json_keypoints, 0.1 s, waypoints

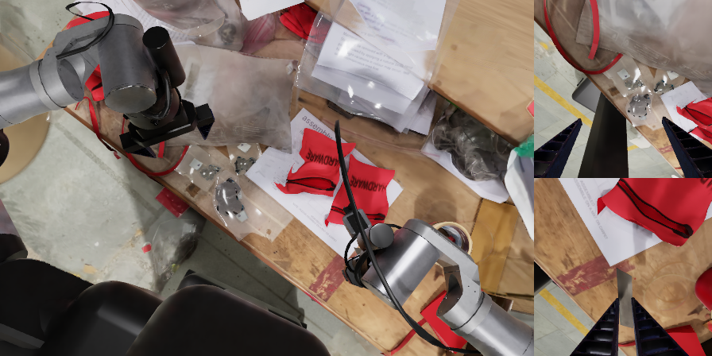R 246 -214 79, -1 0 -100, 77 -64 -1, 18. L 303 231 164, -10 -10 -99, 71 -70 0, 102. Camera 198 -7 984, 14 6 -99, 41 -91 0
{"right": {"points": [247.2, -214.1, 198.8, 231.9, -201.7, 78.9, 260.7, -225.8, 78.7]}, "left": {"points": [314.5, 243.4, 282.8, 346.1, 188.4, 163.9, 259.2, 274.5, 164.0]}}

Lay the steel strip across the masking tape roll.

{"right": {"points": [260.4, -228.8, 208.1, 247.6, -217.4, 88.1, 273.4, -239.3, 88.1]}, "left": {"points": [314.5, 244.0, 282.4, 346.1, 188.1, 163.8, 258.7, 274.7, 163.5]}}
